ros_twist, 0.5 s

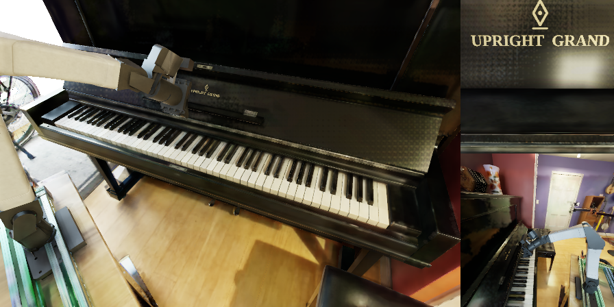R 474 38 125, 67 30 -67, 41 -91 -1, 0. Camera 168 -516 548, 47 54 -70, 73 -69 -4

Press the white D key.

twist: {linear: {x: -0.085, y: 0.000, z: -0.073}, angular: {x: -0.09, y: 0.19, z: -0.01}}
gripper: {position: 0.000}
